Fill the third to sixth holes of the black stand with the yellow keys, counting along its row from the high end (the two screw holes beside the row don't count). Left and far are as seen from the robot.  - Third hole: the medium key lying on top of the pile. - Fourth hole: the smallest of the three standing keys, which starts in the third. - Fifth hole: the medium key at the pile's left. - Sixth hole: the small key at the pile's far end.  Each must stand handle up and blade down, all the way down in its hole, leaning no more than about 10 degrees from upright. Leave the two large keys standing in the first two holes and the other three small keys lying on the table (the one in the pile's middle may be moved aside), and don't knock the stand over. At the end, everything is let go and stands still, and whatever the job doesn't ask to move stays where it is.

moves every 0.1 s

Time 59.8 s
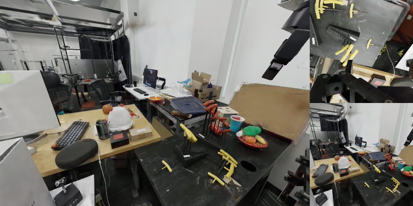C522 R578516331476596515433495426088e685428248

R494508511497503500460
R489516522495506500460
R483523533492510501460
R479527541491512501460
R477528544490513501468
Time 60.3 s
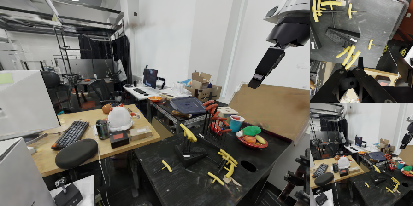C522 R576522338476596512427490432053e677424255

R475528545490513501477
R480520534492509501486
R480520534493509502500
R481522535493510503500
R480525538492512504500
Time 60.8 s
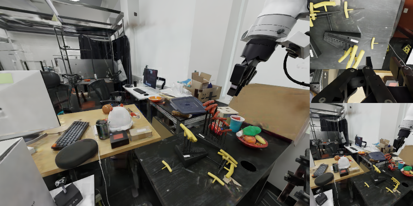C522 R570531348476597506421484441034e663419269

R485519531494509503500
R485522532494509503500
R485525533494510505500
R485529537493511506500
R487535539493512507500
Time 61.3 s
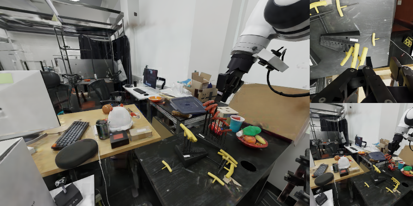C522 R566541358471596500414474457034e651418282

R488538539493512508500
R488536537494512508500
R490537536495513510500
R491538536495514511500
R494530529497511509500
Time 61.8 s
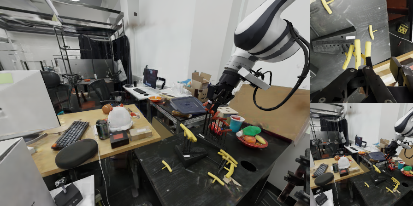C522 R564554368461592498411461475034e640422294

R497530530497511509500
R499531530497513511500
R500533530497516513500
R502535530498517514500
R502536528498518515500
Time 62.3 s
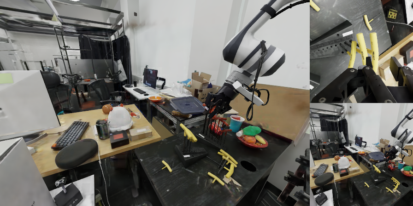C522 R565566375448585501415448494034e633427304

R502536526498518515500
R502534523498518516500
R502532522499518517500
R502530520500519517500
R502530519501519516500
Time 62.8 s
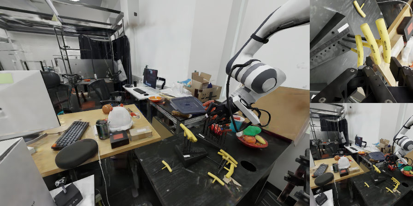C522 R567580382433572514430431519034e628435317

R502529517501520516500
R502528516501520515500
R503528514501520515500
R505528513502521514500
R505527511502521513500
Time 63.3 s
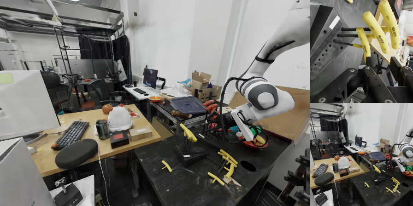C522 R568591386426559533452420536034e626443326

R506525509502520512500
R504518506502514509500
R499512507503509506500
R495507508503505505500
R493503510503504504500
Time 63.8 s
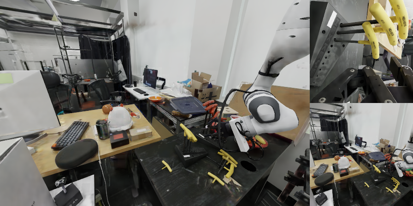C522 R569598387426551545466415541034e624450332

R492503511503503503500
R492504512503502503500
R492505511503502503500
R492506511503502503500
R494506510503502502500
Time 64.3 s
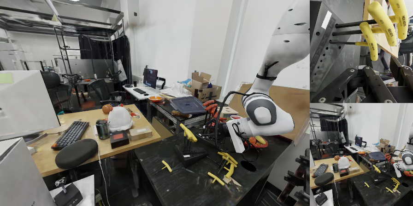C522 R566599389425548546470414540034e623453333

R496504508502502501500
R498502507e506505507
R499500506e507503506
R499499506
R500499506
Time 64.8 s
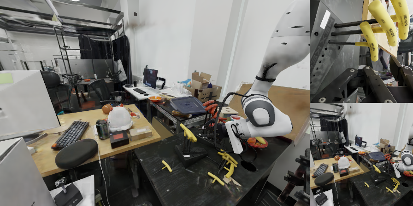C522 R565600389425547548471413540034e623454335

R500500505
R500501503
hold
hold
hold
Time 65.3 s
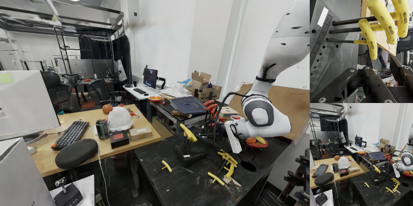C522 R565600391426546549472412539034e624454335

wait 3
R495505502504502506500
R490510505508504512500
R486516507512506517500
R486522508513506518500
R490520507510505514500e508548529
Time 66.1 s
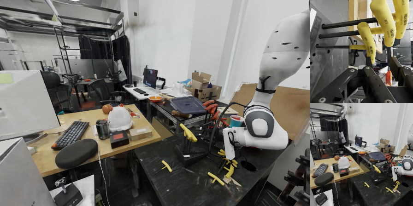C522 R561603392423530556487406531034e623464341

R490517508508504512500e513544526
R490510511507504510500
R492504511506503509500
R491501509505501506500
R490500506503500504500e513515509
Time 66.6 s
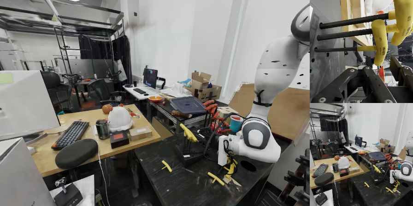C522 R558608395423519562497403525034e626476348

R490499505502500503500e515511509
R491499505502499503500
R493501505
R492502503
R492502500500497501500e509506504
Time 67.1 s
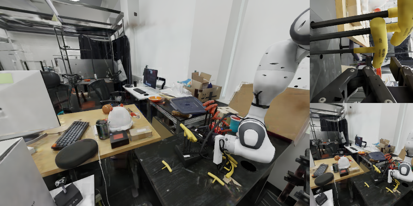C522 R556607398424516564499403523034e629479350

R493501497500497500500e508504504
R496501496500497500500
R499501496
R499501495500497501500
R498501494500497501500
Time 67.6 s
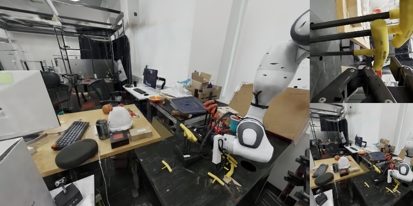C522 R555608399424516563499403524034e631480350

R498500495
R498500497
hold
hold
hold
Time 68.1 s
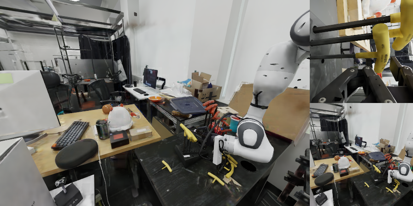C522 R554608397423516562499403523034e631480351

hold
R501499500500500500465
R501499500500500500465
R501499500500500500468
R501499500500500500478
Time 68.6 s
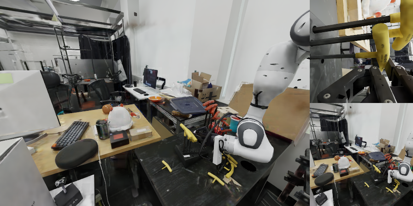C522 R554608398423516562499403523017e631480351

R501499500500500500483
R501499500500500500483
R501499500500500500483
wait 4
R498497498501492501490
R496495497502484502490
R497489498502482502490
R497484499502484502490
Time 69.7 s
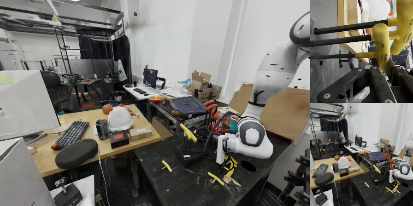C522 R554607396416514552497402521017e632480351

R497475500501490502490
R498466500500495501490
R500460498501498501490
R504456495
R511455485499498499490
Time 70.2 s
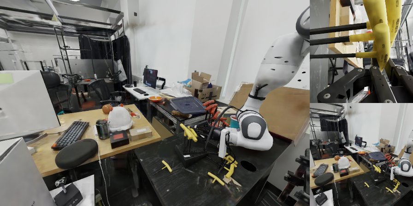C522 R553597396412511546497402517017e633473349

R517455475498497496490
R518460467492495490490
R517465463487493485490
R510466461483492482490
R502465460482491481490
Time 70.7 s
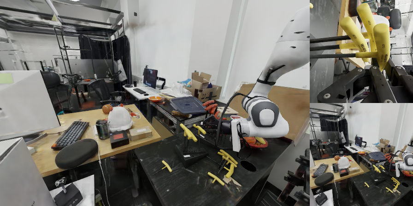C522 R559588387411528537482406527017e635455340

R493467458482491481490
R486470457481491481490
R481475458481492481490
R477479460482492480490
R472485463482493480490
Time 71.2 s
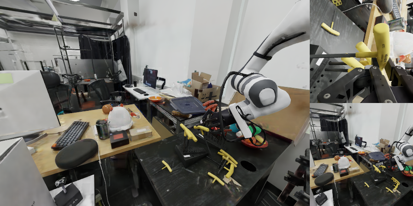C522 R553582373419556516455422543017e632439325

R468490467483493480490
R464498474484495480490
R462505479486496481490
R462513484488498481490
R463521487489499482490
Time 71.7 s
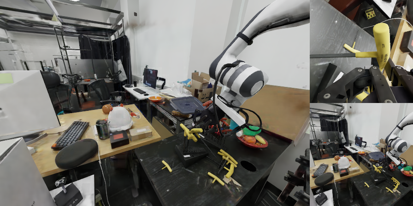C522 R542581362435576497433445550017e625438319

R465530490491500482490
R467535491493501482490
R469539492495502482490
R471540493497502481490
R473541494499503480490
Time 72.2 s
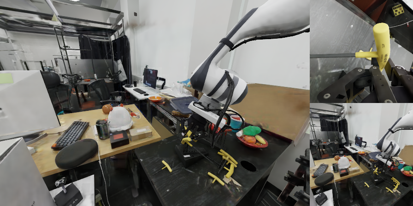C522 R533593357456589489421467551017e612445318

R475541494501504479490
R478542493504505478490
R481542492506505477490
R485542490508505476490
R489540489510505476490
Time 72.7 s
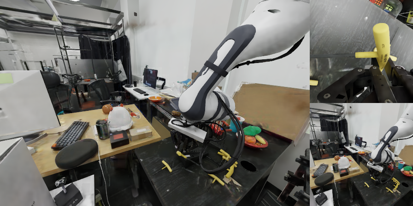C522 R529607353483599496416488553017e594456304

R493538489513505477490
R496536489515505478490
R500533489517504479490
R502532489519504480490
R505530488521504481490
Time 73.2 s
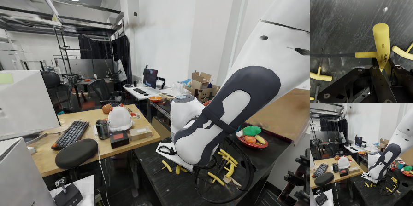C522 R531618347508599513417500555017e580468283

R506528488522504481490e482555434
R508527487523503482490e488558435
R509526488523503483490
R508527490521502486490
R505526493519501489490
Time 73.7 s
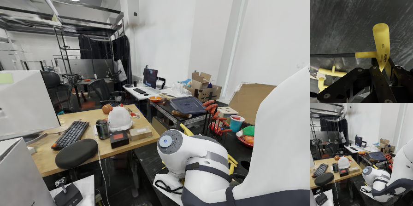C522 R538630340532587538420504559017e576487259

R500520498514501493490
R497517502509500496490
R494514504505501498490
R493512503
R492511501
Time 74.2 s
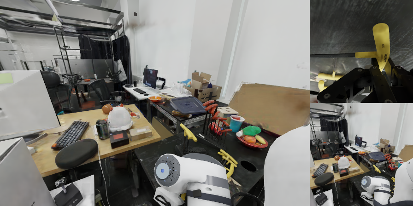C522 R539637341535581546419501559017e577499253

R492509499
R493510498
R494510498
R494511497
R494511496
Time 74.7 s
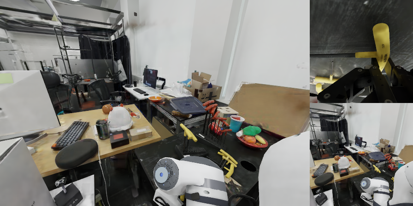C522 R539640342535581547419501559017e576502254

R494508495
R495506494e498502507
R495505494e498500507
R495504493
R494503493
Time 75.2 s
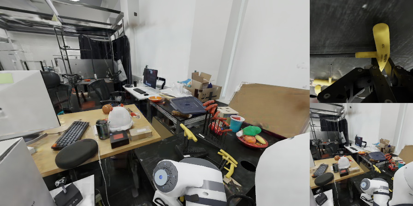C522 R539641342536580548419500559017e576503255

R495502494
R497500495
R499500497
R501499498
R501499499
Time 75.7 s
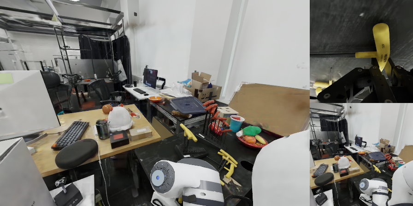C522 R537642340536581546420501560017e576503256

hold
hold
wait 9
R502499500500500499518
R501499500500499499518
R501499499500499500518
